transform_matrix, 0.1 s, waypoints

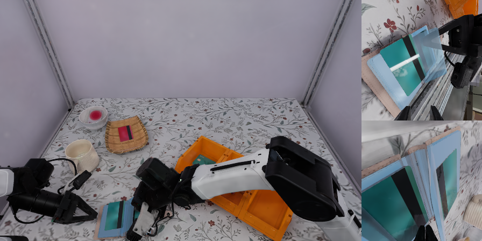R 184 152 28, 13 68 -73, 13 71 69, 0. L 136 262 66, 1 -84 -54, -24 -52 82, 20. Camera -165 -3 668, 76 3 -65, 3 -100 -2
right matrix: -0.982 0.135 0.130 0.184 0.187 0.714 0.675 0.152 -0.001 0.688 -0.726 0.028; gripper: 0.000
left matrix: 0.970 -0.243 0.010 0.136 -0.122 -0.524 -0.843 0.262 0.210 0.816 -0.538 0.066; gripper: 0.020

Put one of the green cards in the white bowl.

right matrix: -0.982 0.139 0.125 0.185 0.187 0.743 0.643 0.143 -0.004 0.655 -0.755 0.008
left matrix: 0.878 -0.479 0.004 0.145 -0.279 -0.519 -0.808 0.257 0.389 0.708 -0.589 0.066; gripper: 0.032
